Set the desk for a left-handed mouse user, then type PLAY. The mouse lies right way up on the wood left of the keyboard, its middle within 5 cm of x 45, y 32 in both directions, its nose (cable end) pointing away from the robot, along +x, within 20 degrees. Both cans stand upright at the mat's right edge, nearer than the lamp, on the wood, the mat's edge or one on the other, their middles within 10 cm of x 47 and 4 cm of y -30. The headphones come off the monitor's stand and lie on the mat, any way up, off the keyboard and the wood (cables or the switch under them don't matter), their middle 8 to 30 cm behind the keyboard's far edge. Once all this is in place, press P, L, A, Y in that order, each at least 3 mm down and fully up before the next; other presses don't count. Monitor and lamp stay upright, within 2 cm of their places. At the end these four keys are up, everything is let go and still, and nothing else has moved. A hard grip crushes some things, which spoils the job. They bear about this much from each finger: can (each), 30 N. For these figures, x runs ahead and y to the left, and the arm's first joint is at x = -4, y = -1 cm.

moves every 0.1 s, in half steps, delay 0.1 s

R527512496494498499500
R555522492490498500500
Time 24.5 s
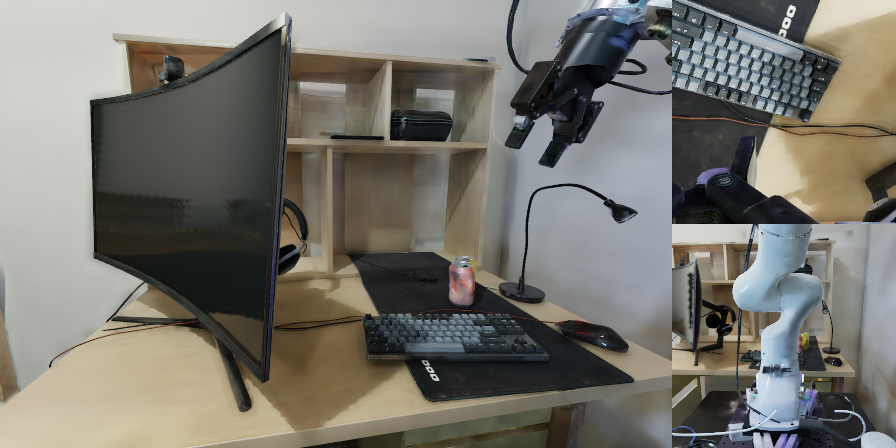C510 R570496352466593515413475458088e616426225

R581532489484496500500
R598538488482494499500
R602538487480494501500
R599536490480492501500
R598532491482492499500
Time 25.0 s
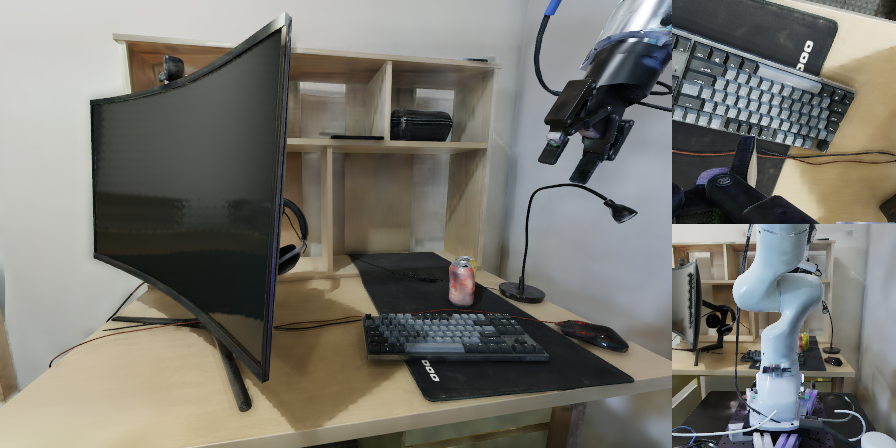C510 R583503350465593507413470461088e616425227

R597532494480492498500
R599530495480492498500
R600532497482492499500
R601532498482492499500
R603534497483492501500
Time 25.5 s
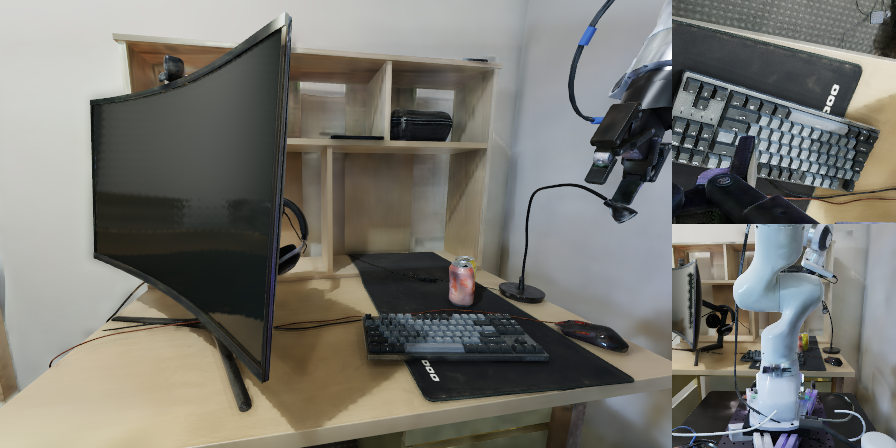C510 R600510348464593497414465463088e615422234

R601534498483492501500
R602536500484490503500
R601536501484490503500
R602538505487490503500
R602538508488490504500
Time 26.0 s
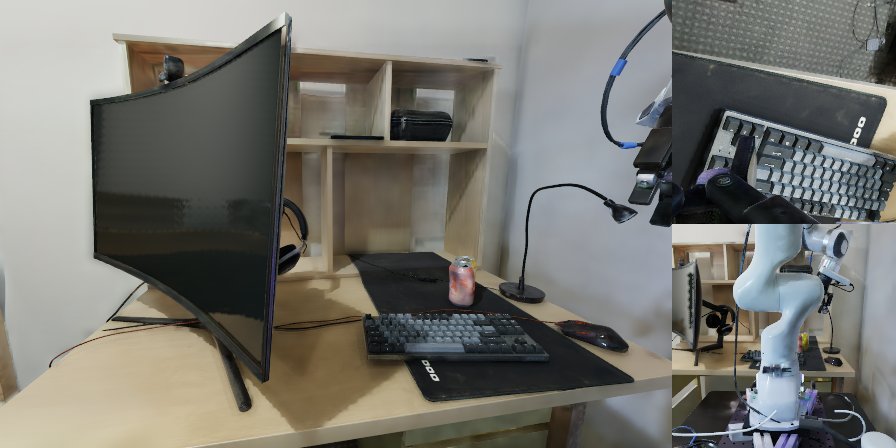C510 R616518348462592488416460464088e615418245

R598538511489490506500
R595540519493490508500
R587542528499490511500
R582544535502488512500
R575552545509488511500
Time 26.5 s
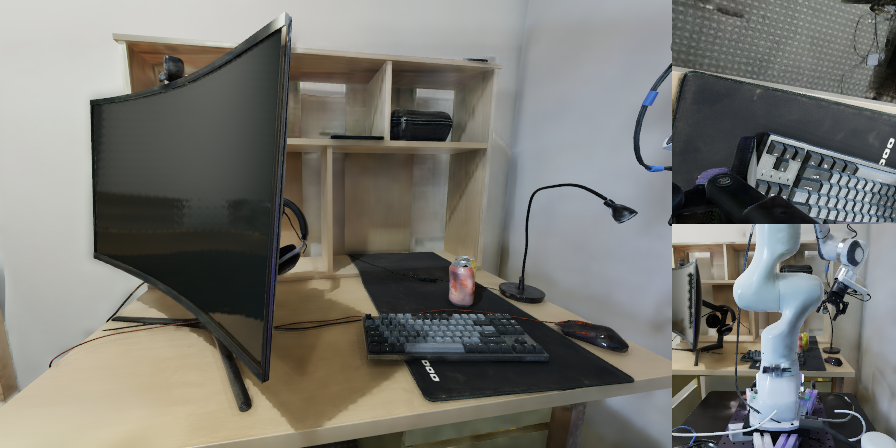C510 R633527349458590485419456462088e614416261

R568558553513488507500
R565564558518488506500
R558570563522488502500
R555574566526488500500
R554576564527488499500
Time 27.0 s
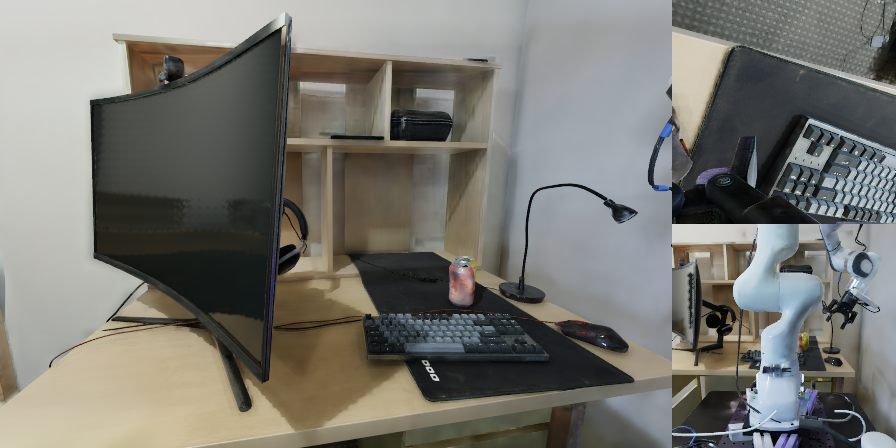C510 R643538358454588492424456453088e611418280

R551576564529490497500
R547576565530492496500
R543576566533492497500
R537578568533494497500
R534578568535496495500
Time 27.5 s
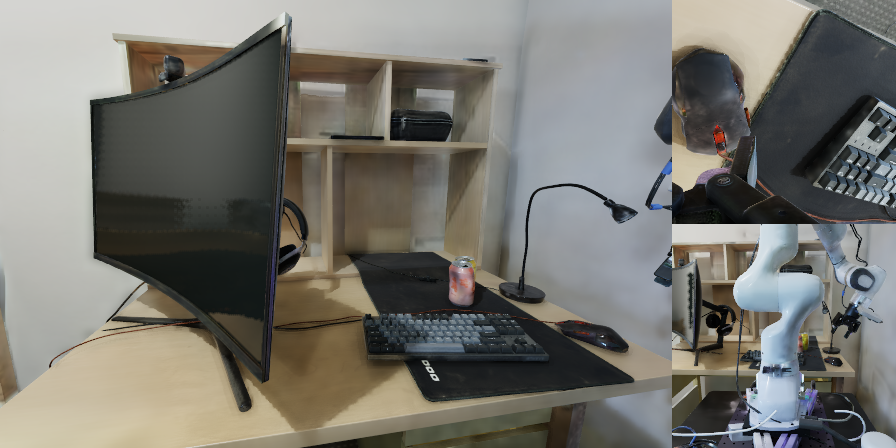C510 R649552368454589507425466443088e609423297

R530572563533496497500
R526552548526496497500
R522544544522496498500
R521534542520498497500
R518530542520498497500
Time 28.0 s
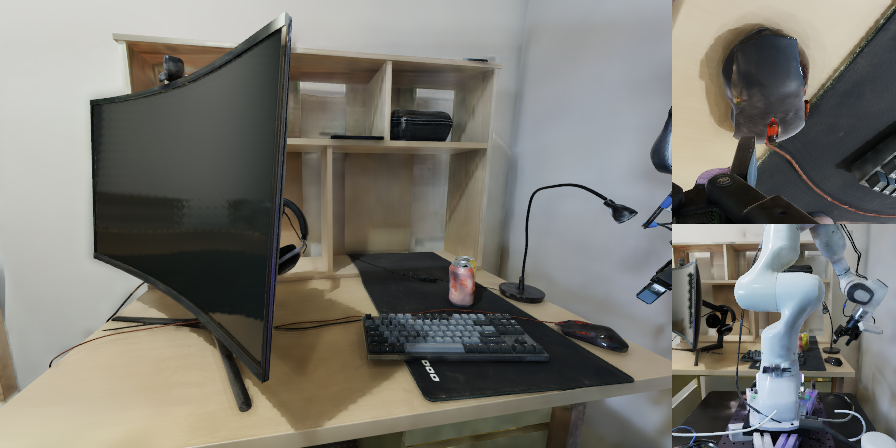C510 R652564376455587521425476438088e610429307

R517526537519498498500
R515522532516498497500
R517518527514500499500
R516516526513500497500
R514514524513500497500
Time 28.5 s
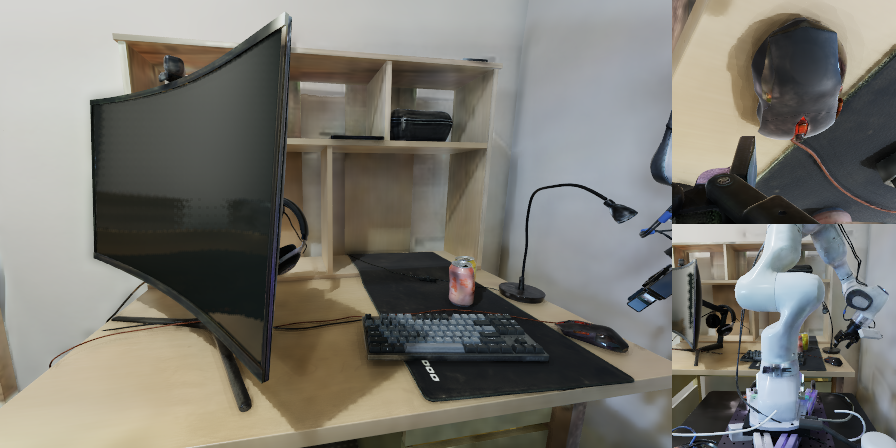C510 R653569381455585528425482436088e611433311

R513514526512498498500
R512512524512498498500
R513508520509498498500
R513504516507498497500
R511500514506500498500
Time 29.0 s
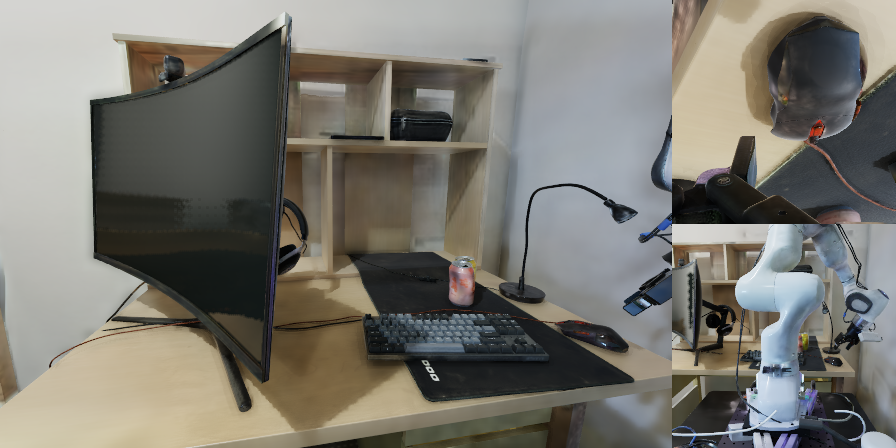C510 R654572383455584532425484436088e612434313

R508496514506500498500
R510496512
R509496511
R508498509
R505498506
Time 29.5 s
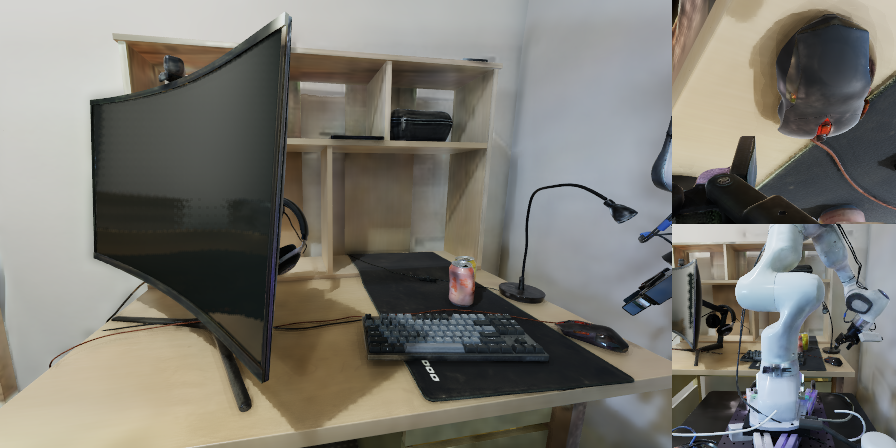C510 R655572384456583533425486435088e612435314

hold
hold
hold
hold
R485526507500498500500
R471552515500496500500
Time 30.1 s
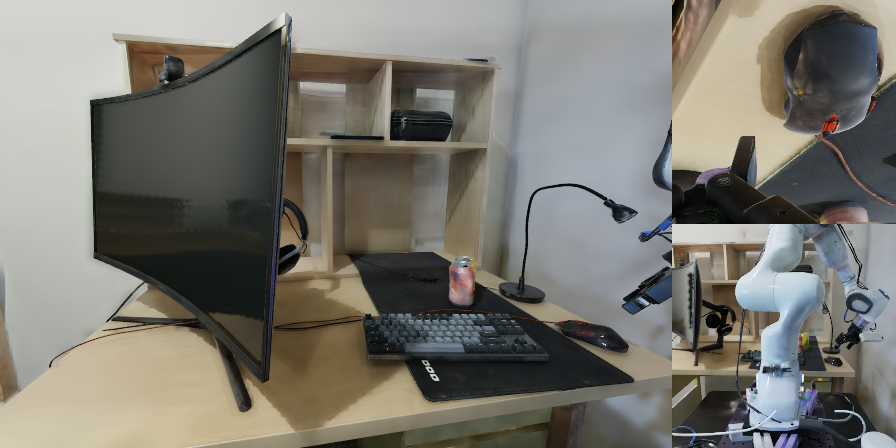C510 R655571385456583534425487435088e612435314

R467564516
R464578519497494500500
R465580520497494500500
R478560518
R483552517499496498500
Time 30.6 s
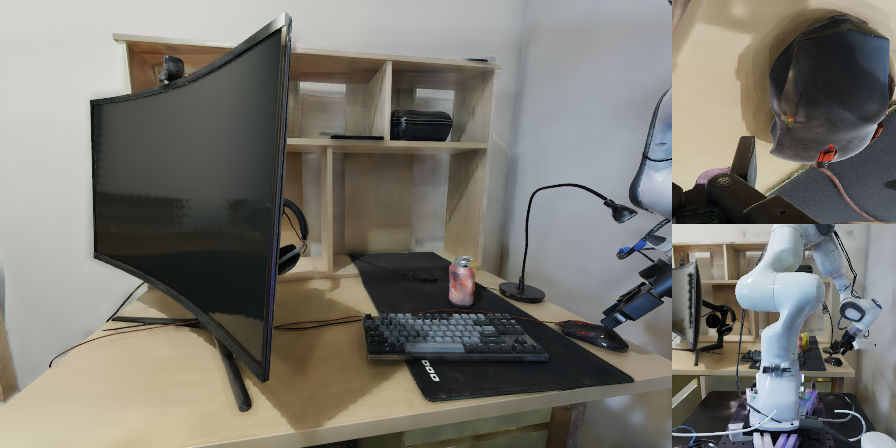C510 R648583388455583533427486433088e612440320

R487542516
R493528513
R496516508
R501506504
R504500502500498500460
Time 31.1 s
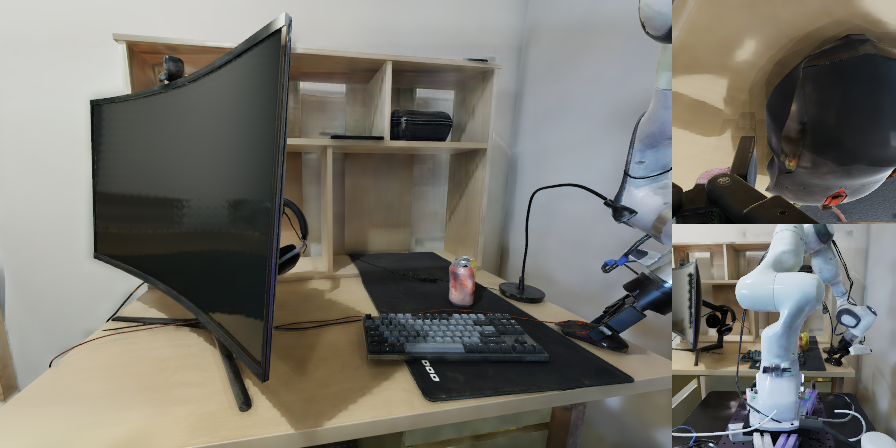C510 R645590390455583531428486432088e611445324

R504496502500498500460
R503496500500498500460
R502498499500498500460
R500498497500498500460
R497500497498498501460
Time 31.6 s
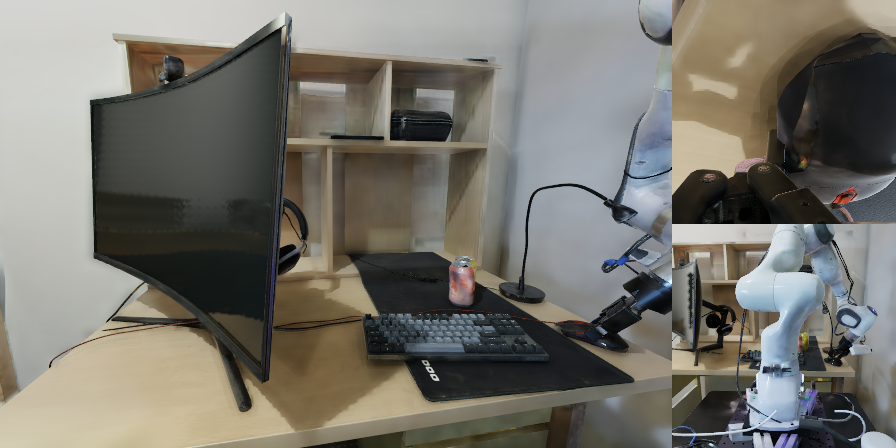C510 R645590391455583532428487432063e612445324

R497500497498498501460
R497500497498498501460
hold
hold
hold
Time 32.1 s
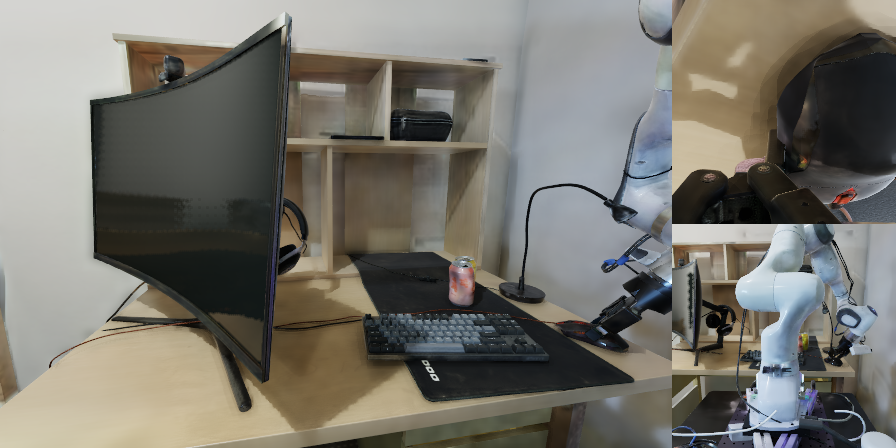C510 R645590391455583532428487432063e612445324

hold
R507472492
R516446487
R515446490
R509450495
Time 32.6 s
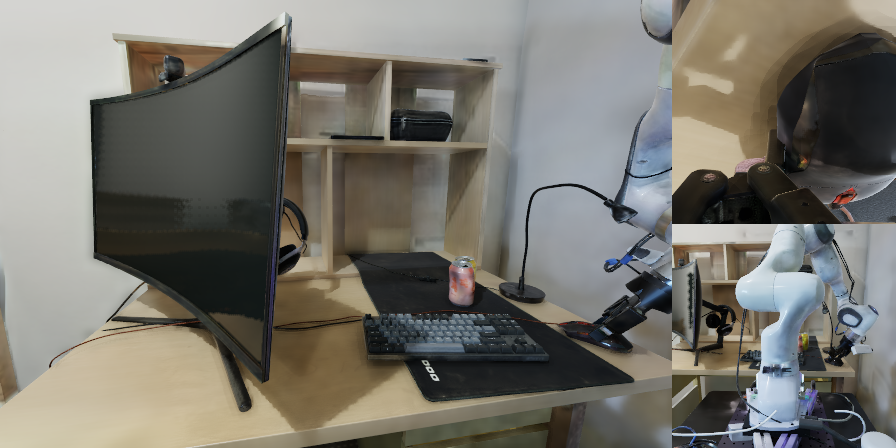C510 R647588389454584529430486430063e612445324

R499460498503506503490
R493472498501506502490
R491478495500506503490
R491480495500506503490
R492482496
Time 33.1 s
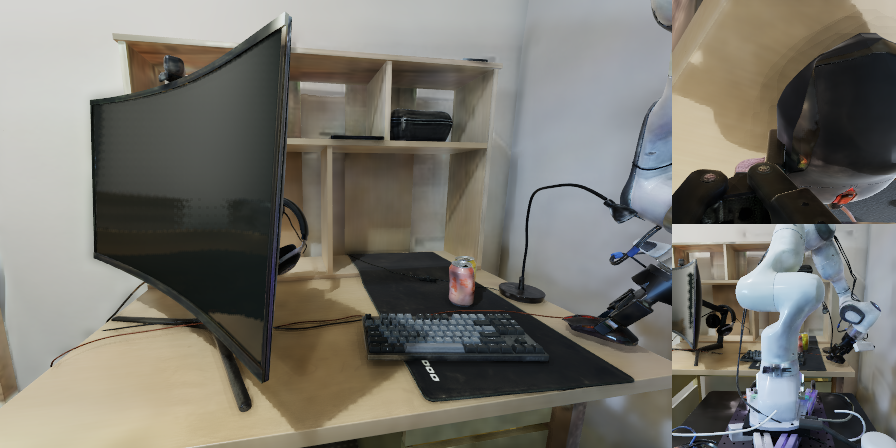C510 R648585389454584531429487430063e612443322

R493484498
R496490498
R499496498
hold
R503504500
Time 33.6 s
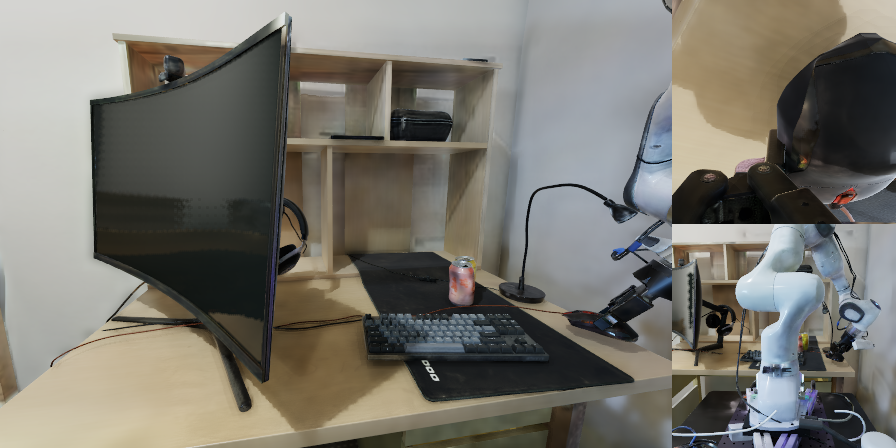C510 R647582389454583532428486432063e612441320

R503506500
R504506502
R504506502
R504506502
R504506502
R504506502
R504506502
R484478467493510501490
R465452434484522503490
R444424404478532505490
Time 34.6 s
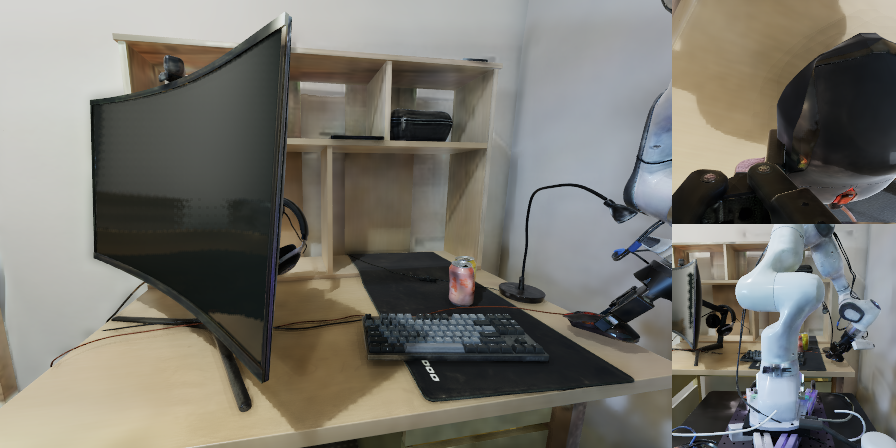C510 R647582387455584531427484434063e611439318

R426398388478536508490
R435408416488528507490
R427402415492528509490
R423400410489530509490
R411392402485532510490
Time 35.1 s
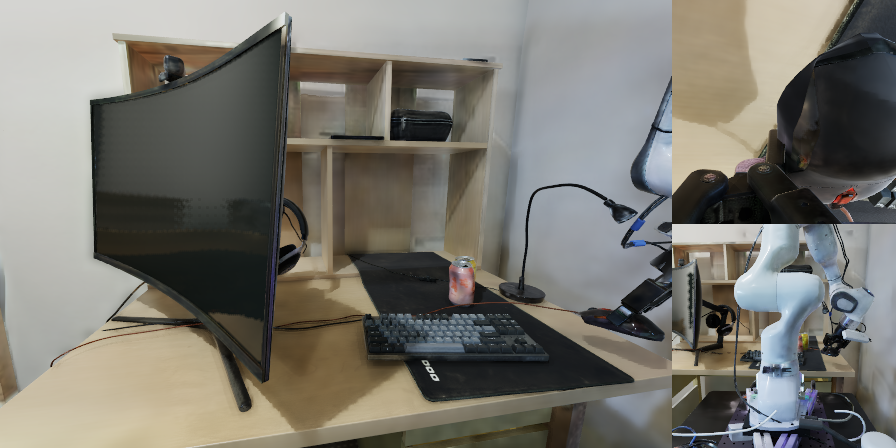C510 R639571372458587526416475452063e607426301

R395382405486534511490
R415402435495524509490
R406398450498520507490
R399396458497520503490
R382396477493514495490
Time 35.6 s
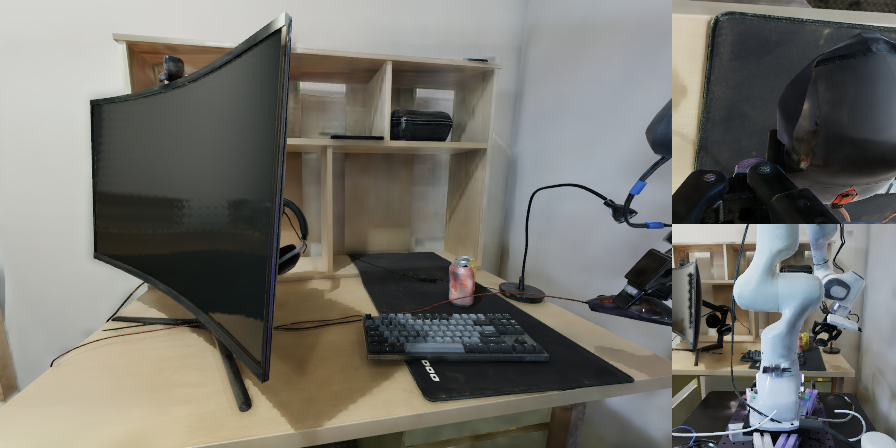C510 R625556358459589522411466469063e610416270

R371394496496508488490
R381414511499506483490
R396440517499504480490
R413464519498504478490
R444482514499504483490
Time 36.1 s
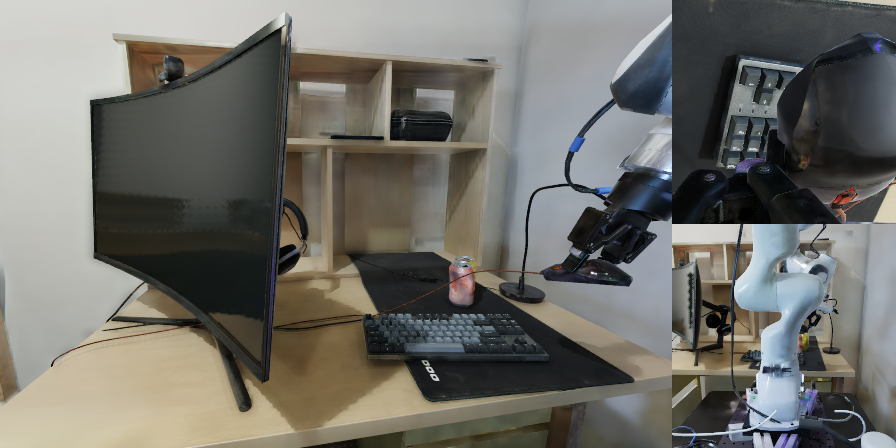C510 R601541358466592518408471474063e607416249

R445492518501504482490
R439498523502504480490
R426502529501504479490
R439504523501504482490
R436510529499504480490
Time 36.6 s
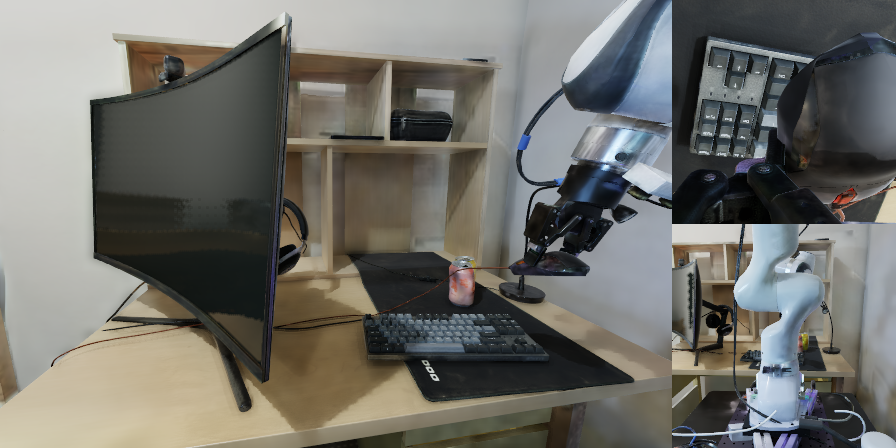C510 R588540361477596518405481477063e602416250

R435514537501504479490
R425516544501504476490
R439514539501504482490
R437518540501504482490
R438520544501506482490
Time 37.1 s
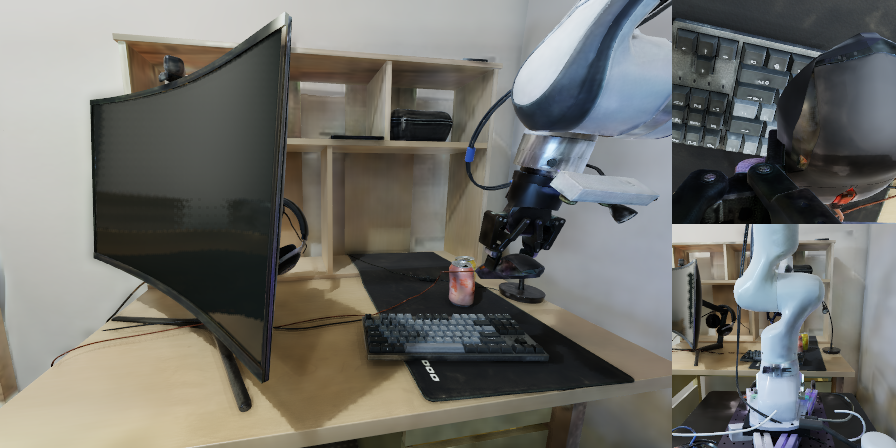C510 R574542365489598518403493478063e597415256

R429524549502506480490
R441520542502504486490
R434524540501504489490
R430526541502504490490
R421528543504504489490
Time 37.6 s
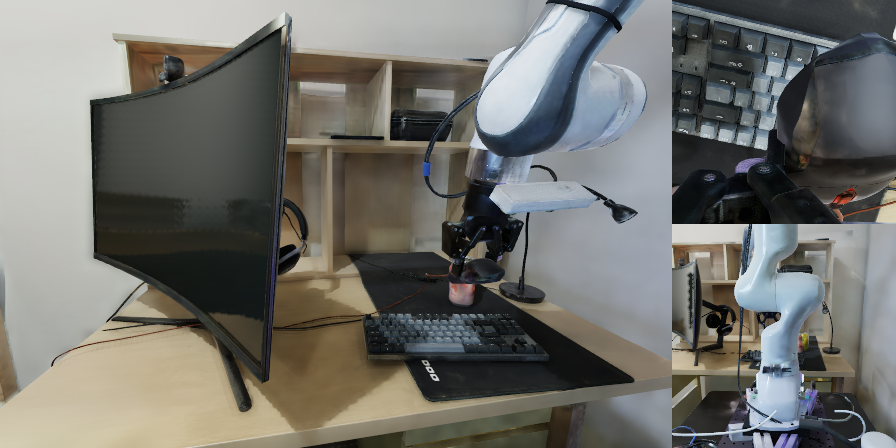C510 R562546369500598519402504481063e592415266

R435524537502504493490
R428528535502504496490
R426530536503504497490
R416534536506504498490
R430528531
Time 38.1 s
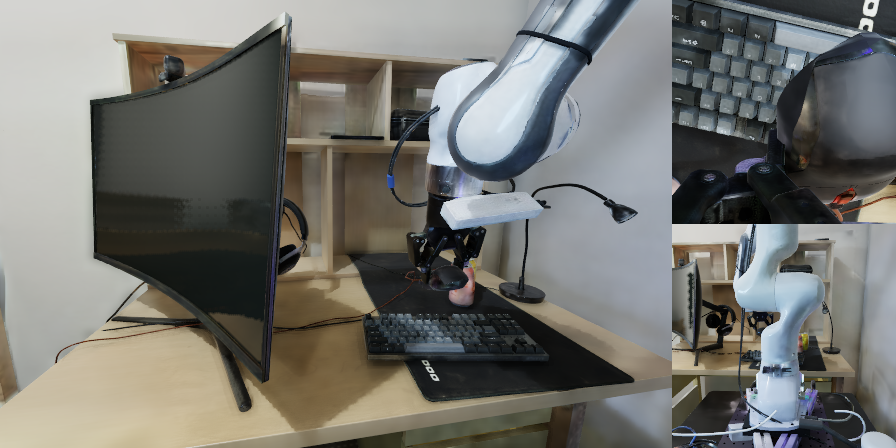C510 R550551373506597522402510483063e590417277

R423532526504502502490
R418534525505500506490
R406536524506500508490
R421530520506500508490
R419532517506500511490
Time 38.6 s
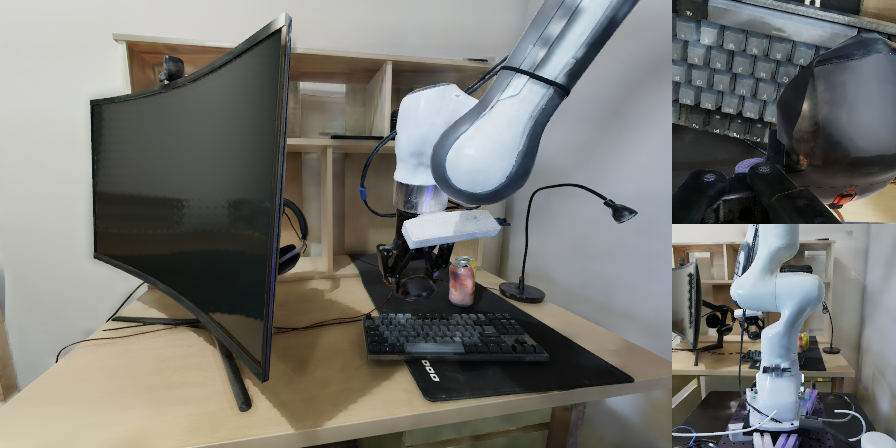C510 R537556376505597525402510485063e588420288

R417536518508500514490
R409540517511500517490
R427534515508500514490
R423538513508500517490
R419538514511498517490
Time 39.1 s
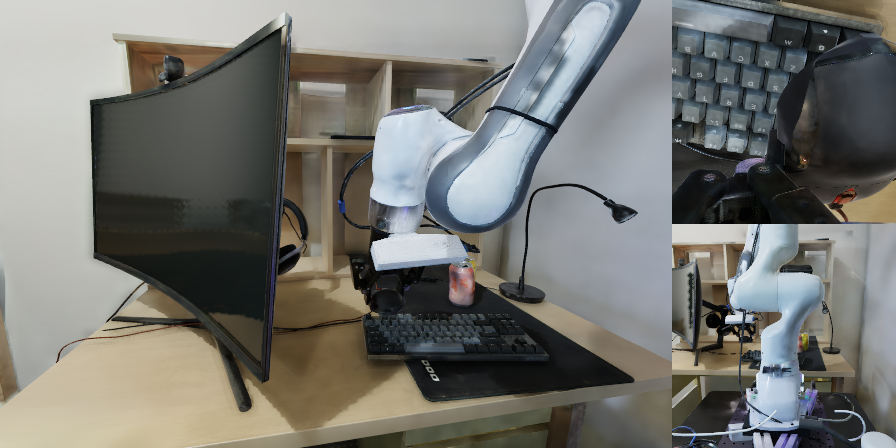C510 R523563377498595531401503485063e585424298

R409540514513498520490
R425534512510498515490
R423540510508498517490
R420544513509498518490
R414548515512498518490
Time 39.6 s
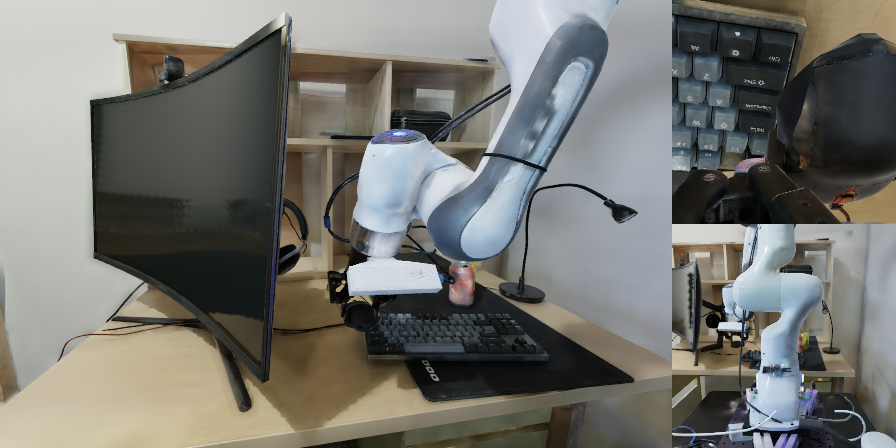C510 R510570377488592537401494484063e578430305

R426558513510498515490
R439562513507498512490
R452558513505498509490
R463548514502498509490
R472538513501498507490
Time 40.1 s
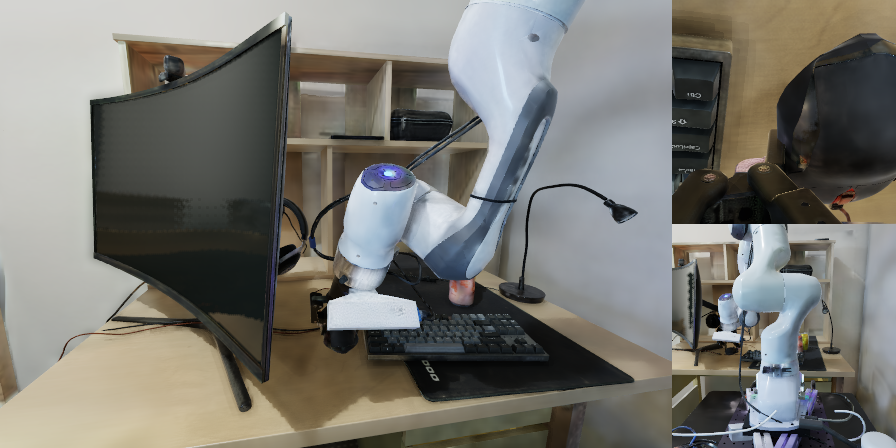C510 R501580377482589542402489483063e569438311

R479530512501498507490
R482524509
R482520507
R484518505
R484518505
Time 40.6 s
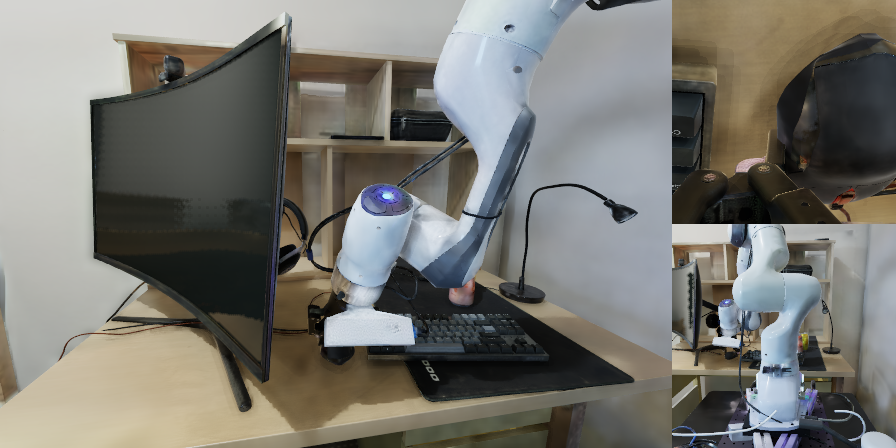C510 R500586378481589542402487482063e567443314

R484518503
R484514503
R484508503
R486506501
R486504501
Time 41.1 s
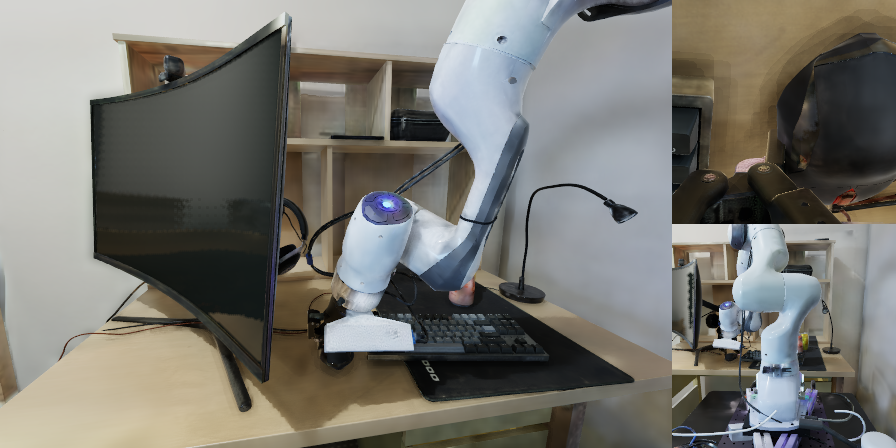C510 R500588378480588542402487482063e566445316

R487504500
R487504500
R492504499
R496504498
hold
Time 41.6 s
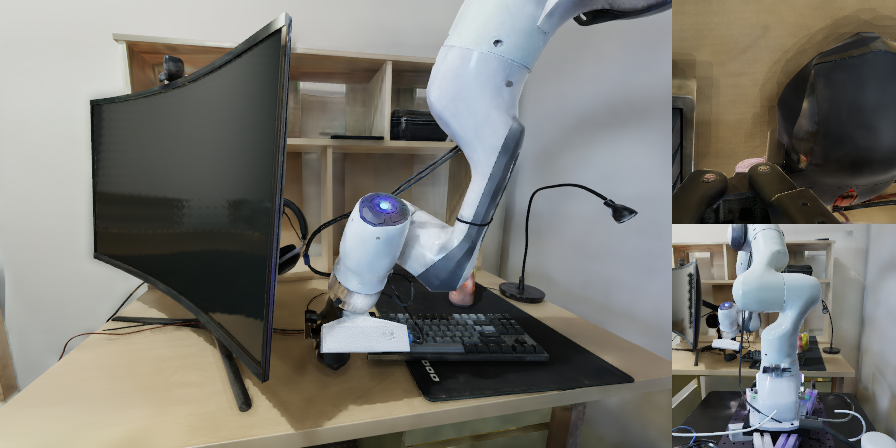C510 R498589378479588542403486482063e566445316

hold
hold
hold
hold
R502502499499500498526
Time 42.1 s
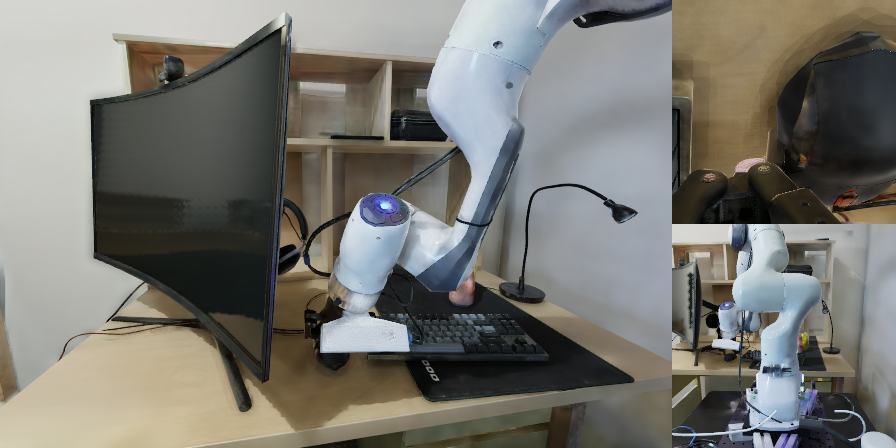C510 R498589379479588542403485482063e566446317

R502502499499500498526
R502502499499500498526
R503498500500500500519
R501494504502500499510
R499490506
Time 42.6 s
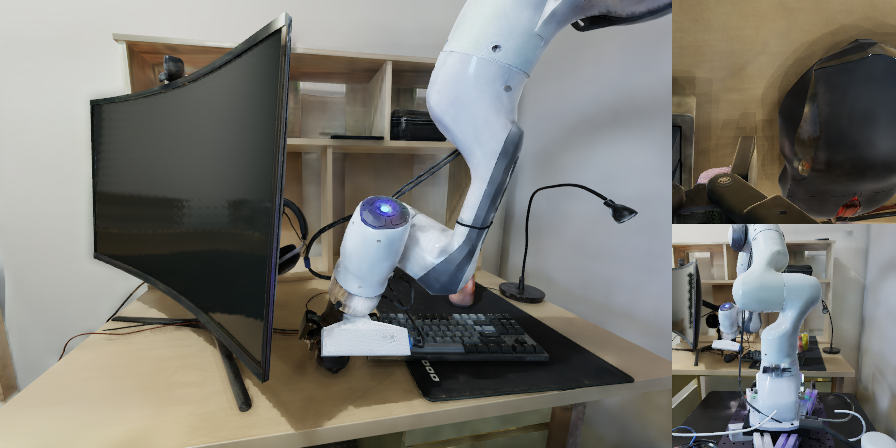C510 R498590378479589541403485482088e566446317

R499490506
R501492504
R501494502
R503494500
R504494499
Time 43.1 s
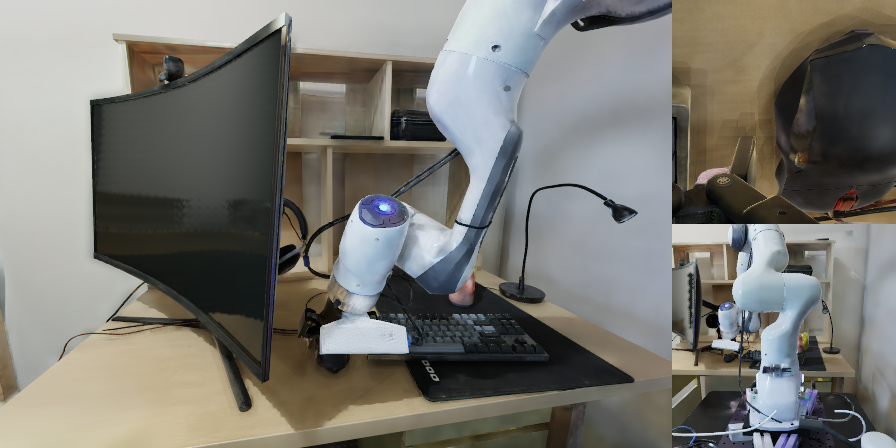C510 R498590378479589541403485482089e566446317

R504494499
R515452480
R526412459
R550402470506508498500
R574406487512516496500
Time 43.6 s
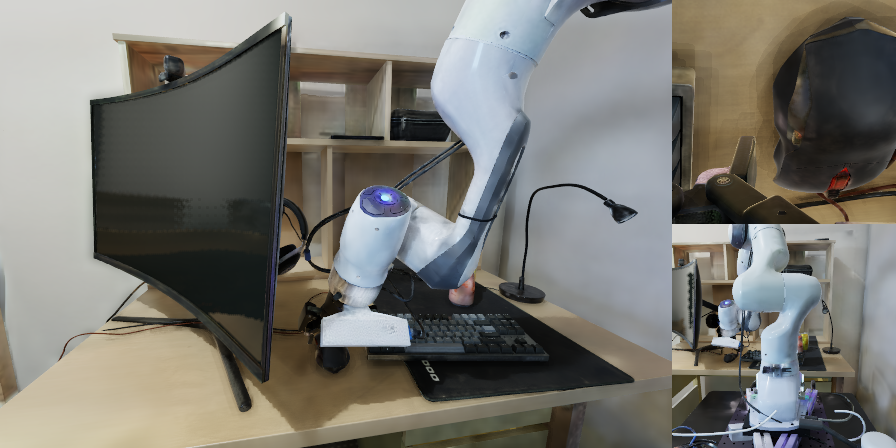C510 R498584377479588542403485482089e567443314

R591424504515522493500
R600450522517528492500
R597468532518532493500
R595478542518532493500
R572486532515524496500
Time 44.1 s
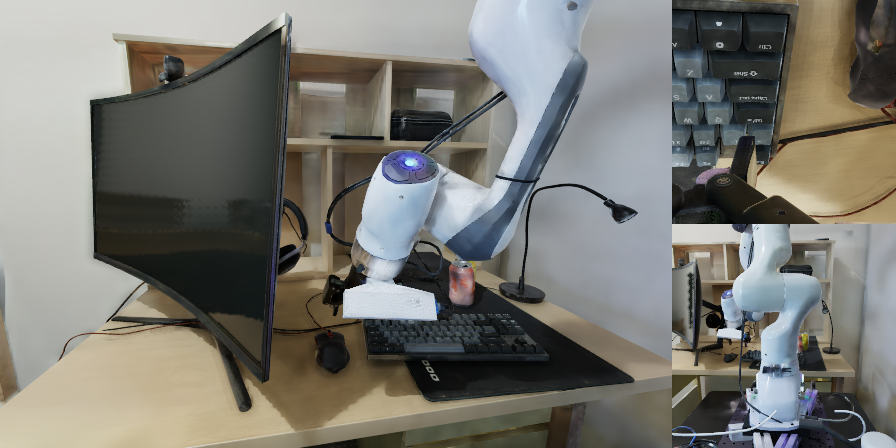C510 R513572381488585551401490493089e573432305

R570486536515524496500
R574484541517526496500
R584482548519528495500
R568484537515522496500
R570484539516522495500
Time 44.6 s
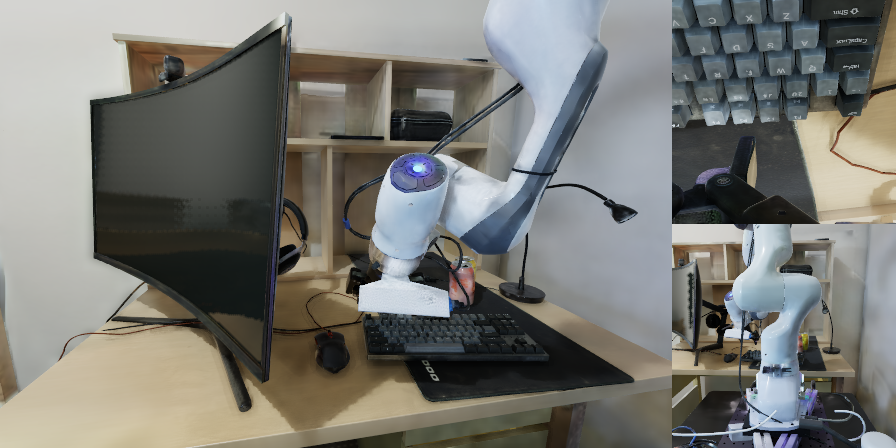C510 R526570389500580560400494508089e576430303

R574482541517524496500
R582482545519526495500
R566484534516520497500
R567484536517520496500
R573482539519520495500
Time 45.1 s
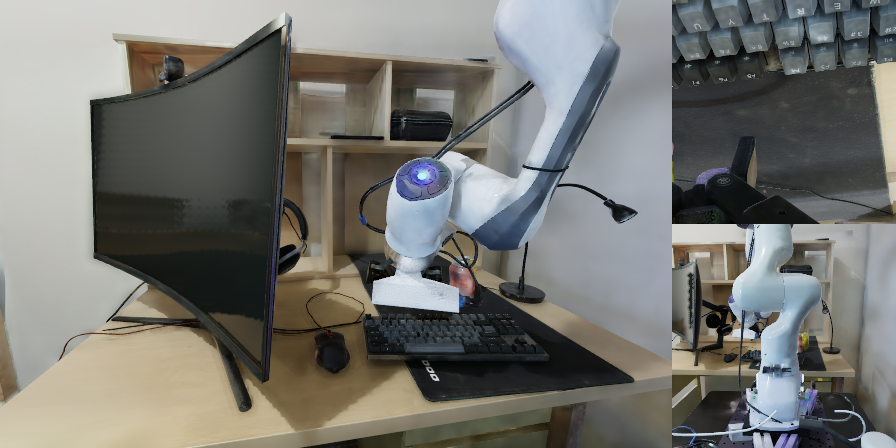C510 R539567397512575565402497521089e577429303

R580480546521522494500
R564484536517518496500
R567484536517518496500
R570482539517518496500
R578480545519520495500
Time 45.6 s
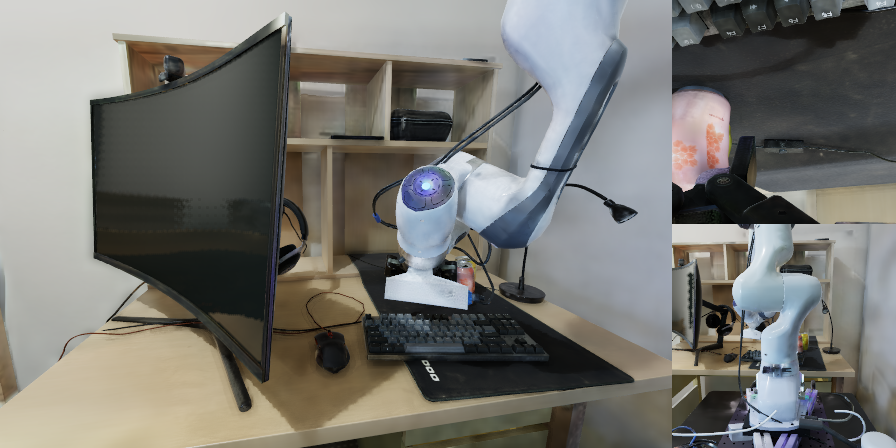C510 R552564404524568569406499533089e579429303

R564484538516516495500
R564484541516516495500
R566484547519518495500
R570484552521520494500
R558490546516516495500
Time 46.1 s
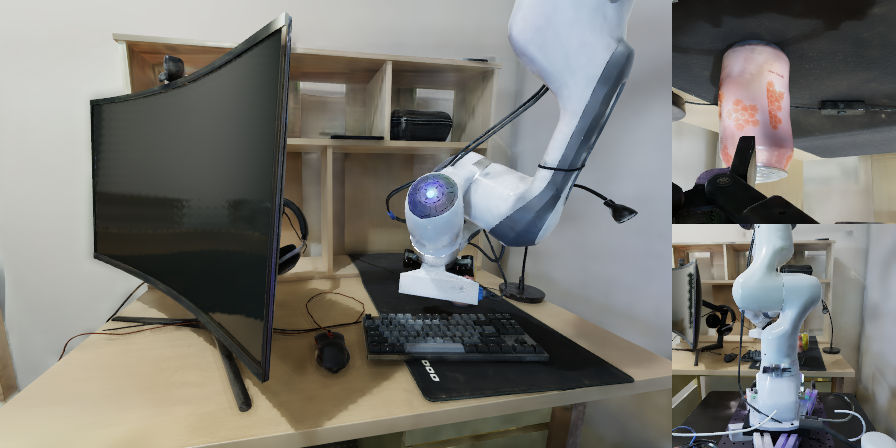C510 R566560411535561571410501544089e580429304

R551496544515512496500
R543500540515512496500
R537502540515510496500
R530504537512508496500
R525506534510506497500
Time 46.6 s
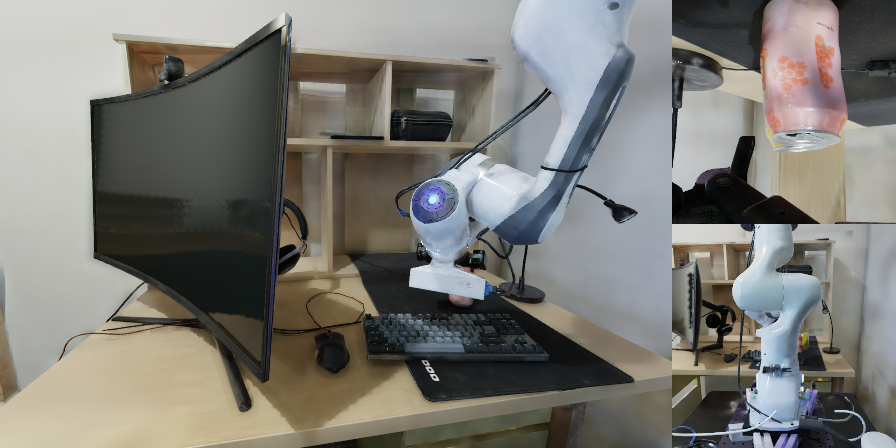C510 R577557416544554571415501552089e581430305

R521506532509506498500
R518506529509504498500
R514508527509504498500
R513508526509504498500
R513508526510504500500
